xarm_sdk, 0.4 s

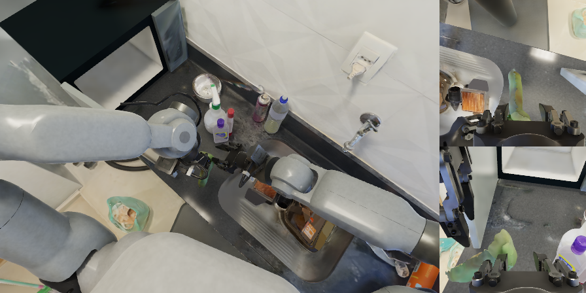R 377 92 178, 17 74 -65, 98 -17 6, 42. L 305 119 228, 8 -6 -99, 7 100 -6, 51. Camera 123 -26 935, 34 14 -93, 37 -93 0
right.set_servo_cartesian([377.5, 92.5, 178.2, 174.5, -48.9, 84.6])
right.set_gripper_position(396)
left.set_servo_cartesian([305.4, 119.1, 227.6, -176.6, 5.0, 176.3])
left.set_gripper_position(488)

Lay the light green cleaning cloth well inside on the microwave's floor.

right.set_servo_cartesian([377.4, 92.3, 177.9, 174.5, -48.9, 84.6])
right.set_gripper_position(397)
left.set_servo_cartesian([297.0, 111.9, 226.4, -176.5, 3.8, 176.4])
left.set_gripper_position(501)
